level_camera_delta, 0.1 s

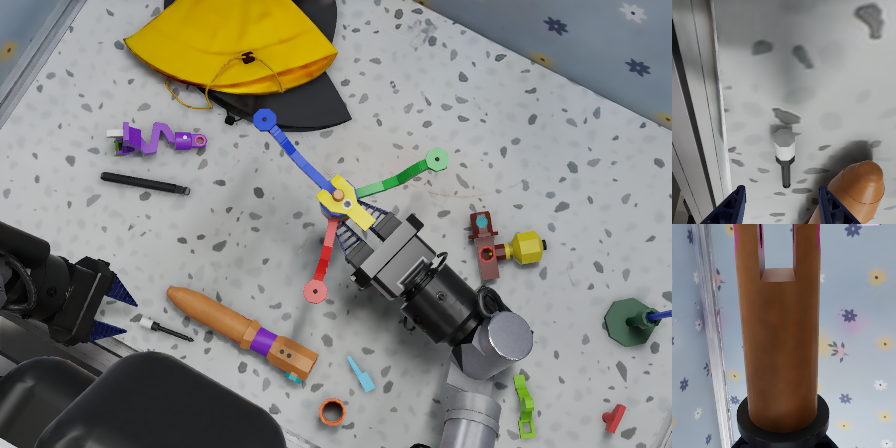R -2 1145 242, -72 0 70, -70 0 -72, 22. L -306 1263 100, 42 89 -15, 36 -2 93, 39. Camera 1317, 0 98 18, 100 0 0

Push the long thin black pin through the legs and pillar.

R500500500500500500478 L506513499499499501501
